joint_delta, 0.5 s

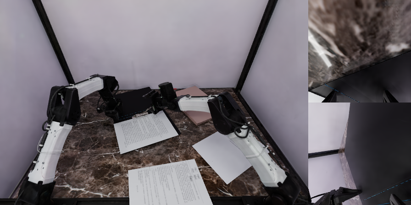R joints 40 150 118 4 -13 83, 532 57 64, 55 70 -45, -28 -35 -89, 78. L joints -16 144 129 -70 15 -96, 471 223 16, -3 -26 -96, 99 -17 1, 59. Camera -185 2 657, 77 1 -64, 0 -100 -2

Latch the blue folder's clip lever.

R507500526469496505501 L496514472495496496500
